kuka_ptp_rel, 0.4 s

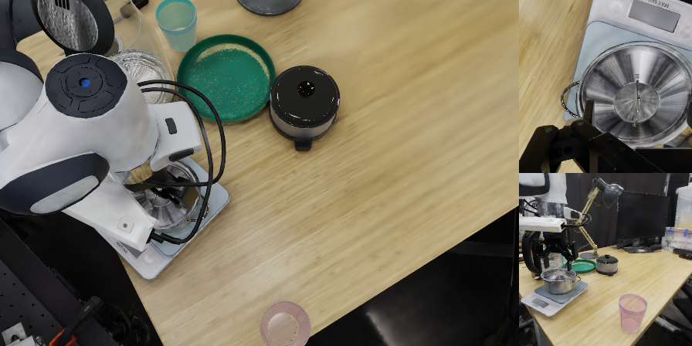R joints 4 -2 -18 -155 1 153 -33, 400 -92 107, 1 0 -100, -29 96 0, 86. Camera 339 -367 861, 24 22 -94, 68 -73 0

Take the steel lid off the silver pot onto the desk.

PTP_REL {A1 0.04, A2 0.02, A3 -0.05, A4 0.06, A5 0.08, A6 -0.07, A7 -0.23}
GRIP(25.0)
